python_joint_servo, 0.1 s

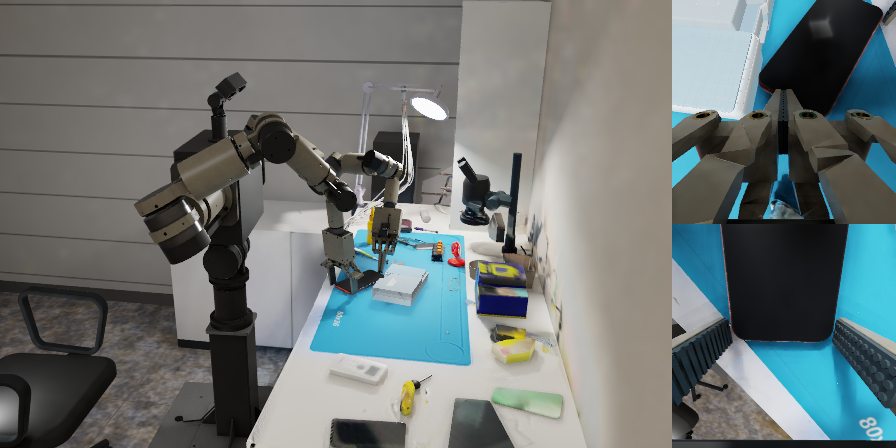R joints 27 104 106 73 -7 37 -25, 370 -138 5, 9 11 -99, 76 -65 0, 76. L joints -152 -113 138 -43 -61 75 51, 469 -22 25, -9 -61 -79, -99 16 0, 0. Camera 518 -1775 800, -10 93 -34, 99 10 0
right.servo_j([0.472, 1.820, 1.855, 1.278, -0.123, 0.638, -0.432])
right.gripper.move(0.076)
left.servo_j([-2.645, -1.976, 2.410, -0.747, -1.072, 1.302, 0.884])
left.gripper.move(0.000)

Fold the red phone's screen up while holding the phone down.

right.servo_j([0.467, 1.833, 1.850, 1.258, -0.113, 0.649, -0.416])
right.gripper.move(0.065)
left.servo_j([-2.646, -1.974, 2.414, -0.747, -1.077, 1.299, 0.884])
